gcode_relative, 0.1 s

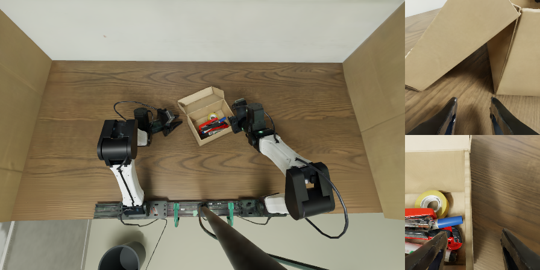R 397 -146 97, 65 28 -71, 41 -91 1, 49. L 408 115 29, 42 -86 -29, -90 -44 2, 29. Camera 38 33 903, 32 -4 -95, -1 -100 3

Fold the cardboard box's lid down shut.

T1 G91 G1 X0.5 Y0.2 Z-0.8 A0.0 B0.0 C0.0 S49.7
T2 G91 G1 X0.0 Y0.0 Z0.0 A0.0 B0.0 C0.0 S29.0
